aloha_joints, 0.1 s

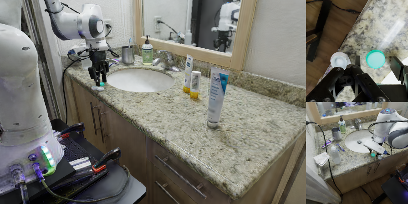R joints -4 9 33 -144 -11 151 104, 399 239 16, 0 0 -100, 92 39 0, 53. Camera -104 -575 375, 65 61 -45, 68 -73 0
[-0.064, 0.149, 0.582, -2.515, -0.186, 2.634, 1.819, 0.60]

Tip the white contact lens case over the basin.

[-0.071, 0.123, 0.593, -2.518, -0.155, 2.616, 1.794, 0.60]
